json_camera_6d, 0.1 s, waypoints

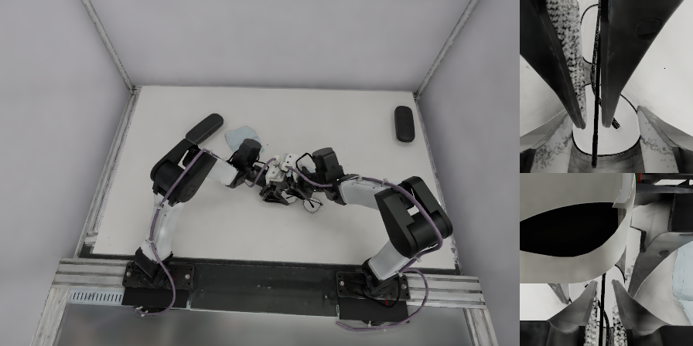R 93 53 1024, -74 4 68, 37 -82 45, 12. L 93 72 1041, 90 43 3, -37 81 -45, 50. Camera 960, -2 -49 -87
{"right": {"position": [0.093, 0.053, 1.024], "rotation": [-0.571, -0.576, -0.585, 0.365, -0.817, 0.447], "gripper": 0.012}, "left": {"position": [0.093, 0.072, 1.041], "rotation": [0.213, -0.397, -0.892, -0.370, 0.813, -0.450], "gripper": 0.050}}

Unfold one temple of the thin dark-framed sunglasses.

{"right": {"position": [0.111, 0.050, 1.000], "rotation": [-0.555, -0.608, -0.567, 0.391, -0.793, 0.468], "gripper": 0.012}, "left": {"position": [0.093, 0.078, 1.044], "rotation": [0.223, -0.407, -0.886, -0.388, 0.797, -0.464], "gripper": 0.007}}
